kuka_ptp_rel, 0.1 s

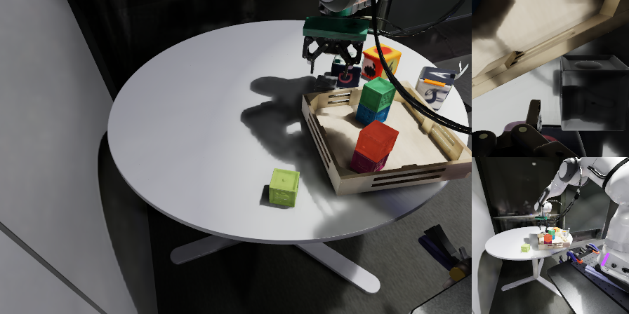R joints 2 52 1 -79 -1 131 51, 730 39 77, 0 0 -100, 73 68 0, 82. Camera 142 548 547, 65 -24 -72, -42 -90 -8

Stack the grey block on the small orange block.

PTP_REL {A1 0.07, A2 1.18, A3 -0.05, A4 0.54, A5 0.04, A6 0.62, A7 0.05}
GRIP(81.7)
